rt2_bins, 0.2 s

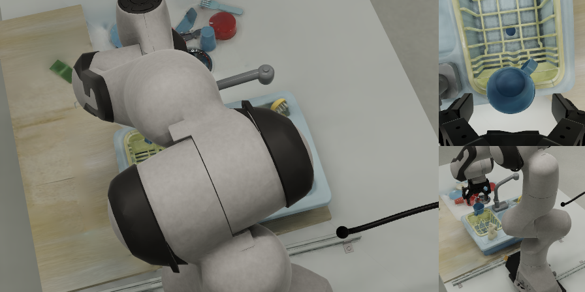R 432 51 181, -2 1 -100, 15 99 0, 80. Camera -243 109 1294, 45 -12 -88, -26 -96 0

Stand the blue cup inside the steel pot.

0 128 128 124 128 128 128 16
